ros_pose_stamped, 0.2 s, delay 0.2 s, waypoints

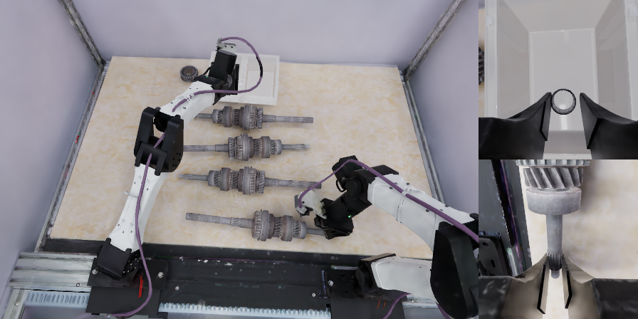R 127 -220 26, -24 41 -88, 96 -2 -26, 17. L 639 93 25, 79 -4 -61, -5 -100 0, 41. Camera -81 16 840, 46 2 -89, 4 -100 0
right_pose: {position: {x: 0.1274, y: -0.2202, z: 0.0256}, orientation: {x: -0.711, y: -0.661, z: -0.053, w: 0.236}}
right_gripper: {position: 0.0171}
left_pose: {position: {x: 0.6389, y: 0.0927, z: 0.0253}, orientation: {x: 0.898, y: -0.024, z: 0.439, w: 0.010}}
left_gripper: {position: 0.0412}

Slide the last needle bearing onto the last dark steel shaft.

right_pose: {position: {x: 0.1270, y: -0.2188, z: 0.0276}, orientation: {x: -0.718, y: -0.655, z: -0.046, w: 0.233}}
right_gripper: {position: 0.0000}
left_pose: {position: {x: 0.6371, y: 0.0936, z: 0.0234}, orientation: {x: 0.899, y: -0.031, z: 0.436, w: 0.015}}
left_gripper: {position: 0.0205}
